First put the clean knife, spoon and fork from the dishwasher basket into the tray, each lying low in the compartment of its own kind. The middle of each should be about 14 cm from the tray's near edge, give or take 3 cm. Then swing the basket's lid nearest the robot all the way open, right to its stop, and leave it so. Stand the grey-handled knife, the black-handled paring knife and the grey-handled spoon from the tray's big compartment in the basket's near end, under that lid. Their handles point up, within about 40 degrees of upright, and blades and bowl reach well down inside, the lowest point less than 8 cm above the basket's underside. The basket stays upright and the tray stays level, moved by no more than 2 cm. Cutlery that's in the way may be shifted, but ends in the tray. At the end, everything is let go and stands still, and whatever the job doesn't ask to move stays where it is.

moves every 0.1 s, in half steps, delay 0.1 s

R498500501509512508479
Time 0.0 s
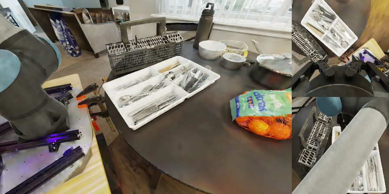C544 R478507349500600498477498403085

R498500501519522516479
R498500501527530522460
R498500501527530522475
R498500501525532523466
R498502501524532522482
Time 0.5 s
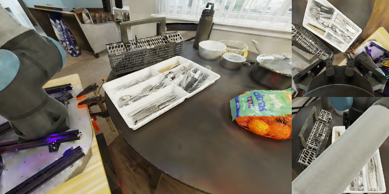C544 R477507349489598515460509409044

R498502501524532522486
R500500503527530522500
R498500501516520515500
R498502501507508508500
hold
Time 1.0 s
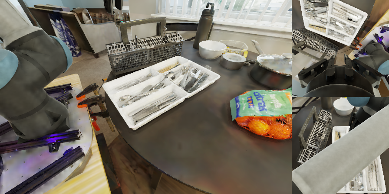C544 R477507349480592535440516422028

hold
R504508507504504502500
R519528528510512505500
R539556557519524507500
R551582583527536513500
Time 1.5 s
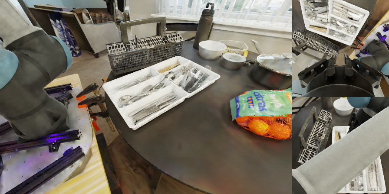C544 R479509352481590539436518425028

R552596603535544520500
R546602617541548528500
R532598623543548534500
R517588617543544537500
R502572607540540537500
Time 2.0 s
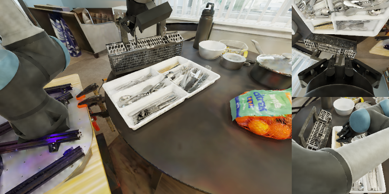C544 R490530377485571569411521459028

R491556587536532535500
R485540566528524532500
R487524540517514520500
R493512519508506509500
R495504507
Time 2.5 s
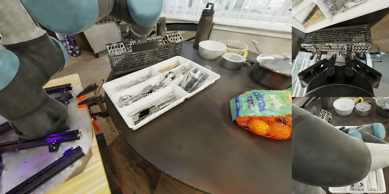C544 R489540393488550586402507482028

R496504501
R496502501
R496502501
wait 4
R500504506
R500514521
R499526538498502501500
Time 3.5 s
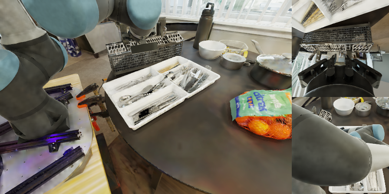C544 R489541394487549586402506482028

R493532553
R489532557
R485528553
R489518536
R493508517
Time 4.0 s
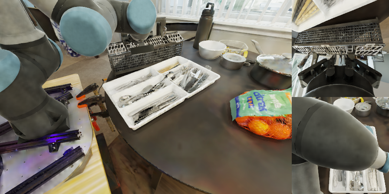C544 R487547405488550586402506483028

R498502504
hold
hold
hold
R500502500502500499472
R500500500502500499472
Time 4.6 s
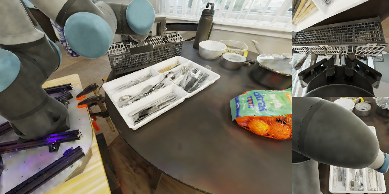C544 R486548406488550586402506483027

R500500500500500500475
R502500499500500500490
R502500499500500500493
R502500499500500500493
R502500499500500500493
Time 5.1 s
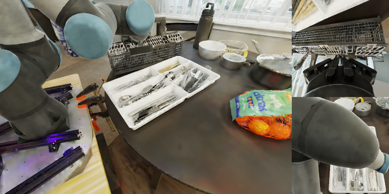C544 R486548406488549586402506483007

hold
hold
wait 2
R503492503
R507484508
R508476509
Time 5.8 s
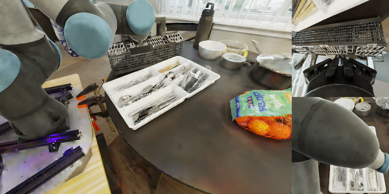C544 R487547406488549586402506483007

R508476509
R507474505
R507474505
R505470503
R505470503
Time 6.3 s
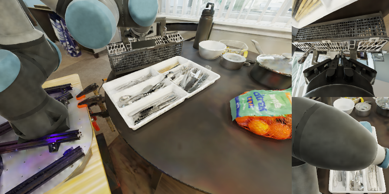C544 R488542407488550586402506483007

R507464502
R508458501
R508452501
R508452501
R514442501
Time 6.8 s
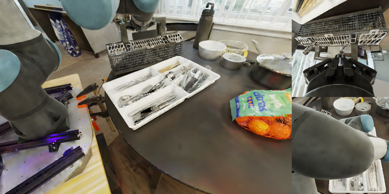C544 R490534407488550586402505483007

R517432501
R522422494496502501493
R521422487491504502493
R519426470480510504493
R516432457471514506493
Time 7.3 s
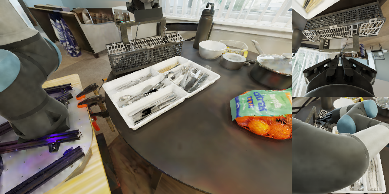C544 R494519406488553584401503484007

R509458468478510506493
R504480486491504502493
hold
hold
hold
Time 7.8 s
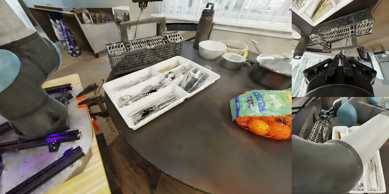C544 R496512401491561578401499489007

hold
R500506497497502503493
R503524492488504508493
R506550482478508517493
R505576472465510527493
R506596461455514534493
R506610449445518537493
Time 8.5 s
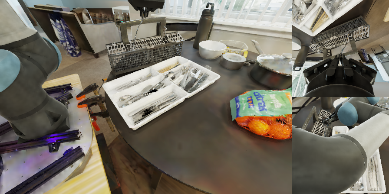C544 R497521397487572568401486496007

R507616438439522537493
R508618427432526535493
R507616417427528532493
R511608411423528527493
R514596409424526519493
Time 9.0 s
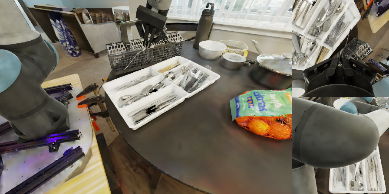C544 R499548380474592528411466529007

R519584409425524512493
R520570414429522506493
R524556424435520501493
R523544435442516497493
R524532448452512494493
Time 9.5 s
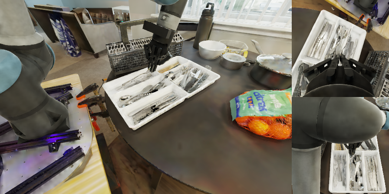C544 R503564360468593480421486560007

R520522462465506493493
R511514480478502496493
R505508493490500498493
hold
hold
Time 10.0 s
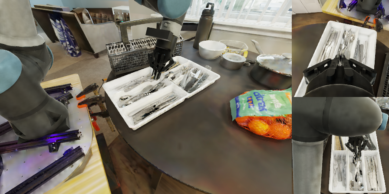C544 R507568353470588462424502565007

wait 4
R498528501
R495578504
R493598504
R491564502
R496520501
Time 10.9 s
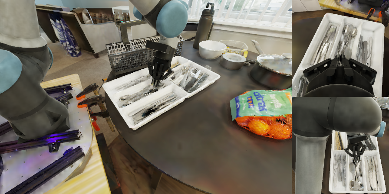C544 R506580354470588462424502565007

hold
hold
hold
hold
R497500500500500500514
R497500500500500500510
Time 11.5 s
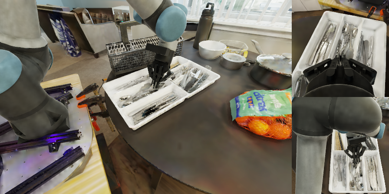C544 R506581354470588462424502565007

R500498500500500500510
R500496500
R500468500
R499442498
R501420502512490492500
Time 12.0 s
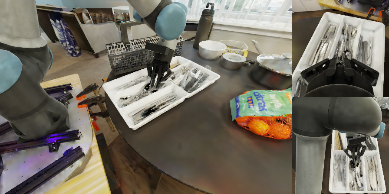C544 R505578354470587462424502565017

R501420502524482487500
R504428502531476484500
R504436499530476482500
R504444499531474481500
R504442499533474480500
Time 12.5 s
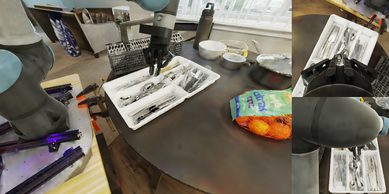C544 R505563355484596476415499553017

R504464499521484487500
R503484497509494495500
hold
hold
hold
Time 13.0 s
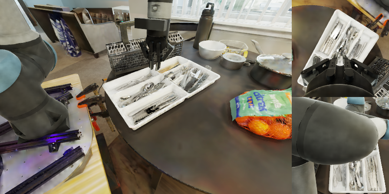C544 R506557355493599486410499544017

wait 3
R500500503503498500500
R496508511507494502500
R493518525517488504500
R489526539527482506500
R484530551536474505500
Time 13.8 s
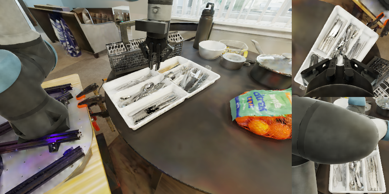C544 R505559358492599493408495540017

R482532561542468503500
R481530570550464499500
R483524578554462495500
R484514583560460490500
R486504584562460483500
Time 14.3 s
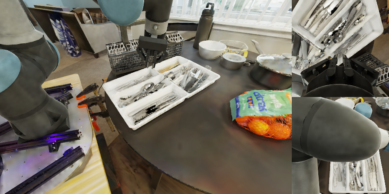C544 R502564373489596527401486510017

R487492580564460476500
R489480576563464472500
R492468568561466466500
R494458561559470462500
R496452551555474457500
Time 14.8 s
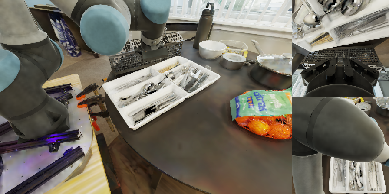C544 R500560390494573568403511478017

R499448541551480458500
R498448531544484462500
R498452523538488464500
R497460515532492470500
R498470510523496478500
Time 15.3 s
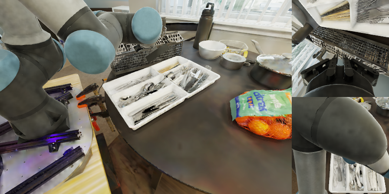C544 R499548399501545589416549476017

R498482504514498485500
R498492501506500495500
hold
hold
hold
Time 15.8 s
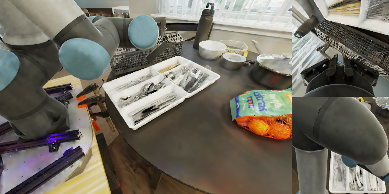C544 R499545400503537593421558480017

hold
R501502504
R503508513
R507514526497500500500
R506518540
R505518549
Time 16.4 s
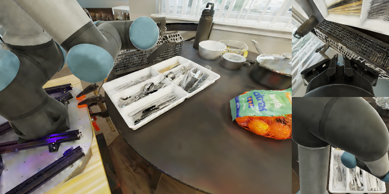C544 R500546402504537593421558480017

R501518552
R496518551
R493516543501500502500
R494510529
R496504514
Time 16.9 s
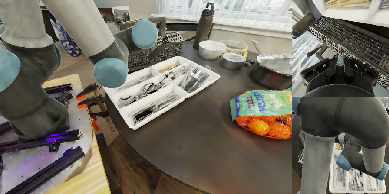C544 R500550412504537593421558480017

R500500506
hold
hold
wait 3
R498502501500500500483
R498502501500500500483
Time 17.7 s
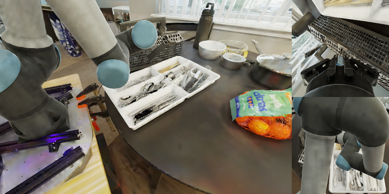C544 R500550414504537593421558480016

R500500500500500500485
hold
hold
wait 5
R500490497
R500480494
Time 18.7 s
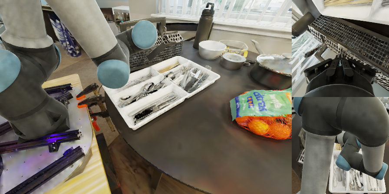C544 R500550414504537593421558480003

R502474493
R505474493
R505472493
R506470492
R504466489
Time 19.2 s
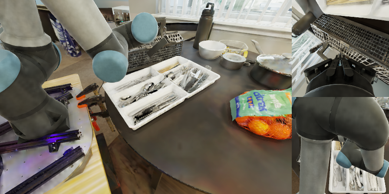C544 R500545412503537593420557480003

R502462487
R498456486
R497454484
R497446481
R497440479
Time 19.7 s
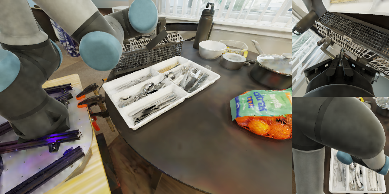C544 R499537410503537593420557480003

R495430476
R495426473
R492422472
R491422471
R492420475491504505497
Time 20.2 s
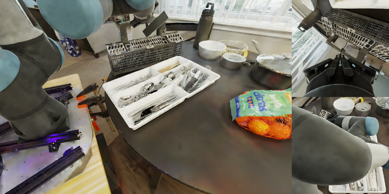C544 R497522404503537593420557480003

R496420480481508511497
R499426490470512518497
R500434494469514519497
R502438499469514522497
R502440499467514523497
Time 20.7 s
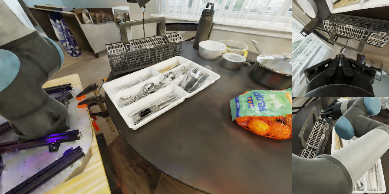C544 R496506401504554584413543477003

R500460500478508514497
R500482500491504505497
R498496501
R501496502
R501496502
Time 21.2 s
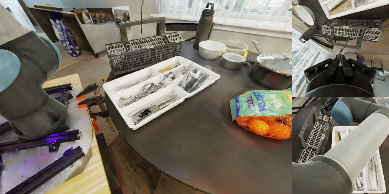C544 R496501401503564577408533477003

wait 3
R502506499498502504497
R507530496489506515497
R512564490478510532497
R515598484467516547497
R513624475456522559497
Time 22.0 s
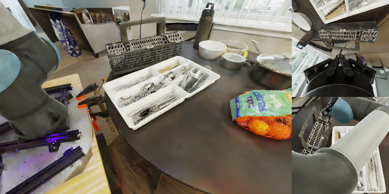C544 R498508399498571571404519479003

R508642469444524564497
R500652460434526568497
R493652453428524563497
R487648445422524557497
R484634442420518548497
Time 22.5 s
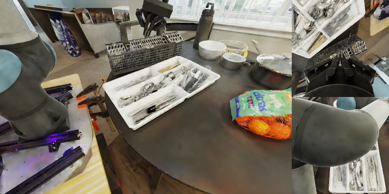C544 R498540391468588534406465503003

R484620442422516541497
R487600445430510532497
R491580453440506523497
R493558464454502514497
R494536478470500508497
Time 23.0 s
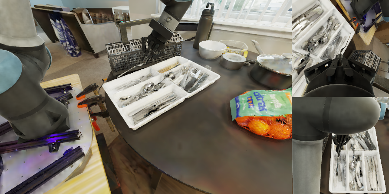C544 R496563378446584489420453536003

R496516490485500505497
R497504497
hold
hold
hold
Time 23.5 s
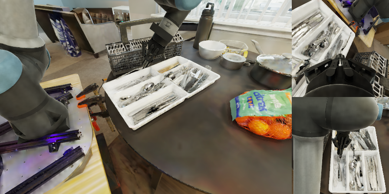C544 R495566376444581482421454541003

R500530500
R499578498
R497596497
R496564498
R499520498
hold
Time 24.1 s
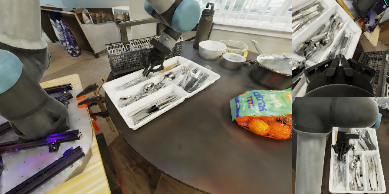C544 R495579376444581481421454541003

hold
hold
R499500498500500500514
R499500498500500500510
R499498498500500500510
hold
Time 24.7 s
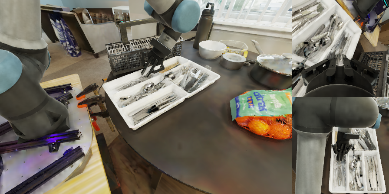C544 R495579376444580481421454541014

R500472500
R500446500
R500426500515498495500
R501428502528494492500
R501438502538492488500
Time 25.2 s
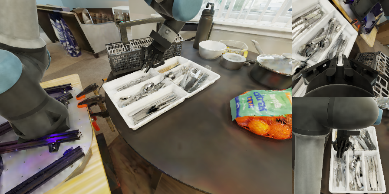C544 R494570376445582484420453538013

R503450503540490489500
R501456502540490489505
R503456503540490489505
R501456502540492489506
R501456502542492487500
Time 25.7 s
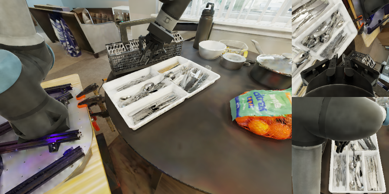C544 R495560377452587507414451516018

R501456502540492489500
R501454502540490489500
R501456502540490489500
R501456502542490487500
R501456502540492489500
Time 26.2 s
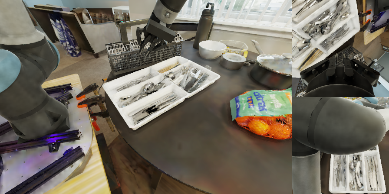C544 R495550377458585532410457494019

R501454502540492489500
R498454501540492489506
R498456501540490489506
R498472501525494492505
R500488500510498496500
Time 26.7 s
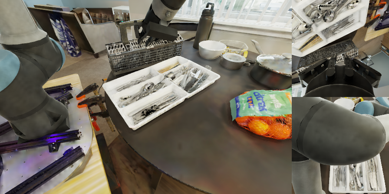C544 R495540378462574555408470476025

hold
hold
hold
R504496505503498500500
R514494517513494499500
R532490533526488499500
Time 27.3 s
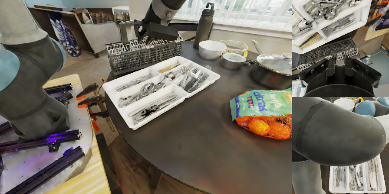C544 R496539378462573557408471474025

R548488549539482496500
R562486560547482493500
R575488565552482489500
R583492565553486488500
R586498563552490487500
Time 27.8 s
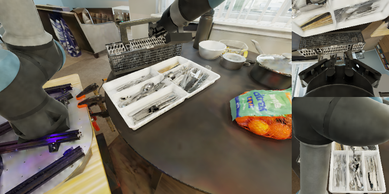C544 R508536390457553573411488456025

R585504558548496488500
R576508551539500487500
R560510538531502489500
R537508524518502493500
R518506511507500496500
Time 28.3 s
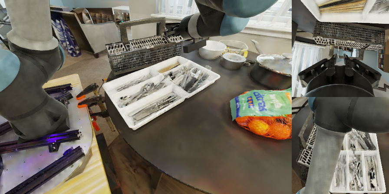C544 R525537401459531586412511454025

R504502505
R500502503
R498502504
R498502504
hold
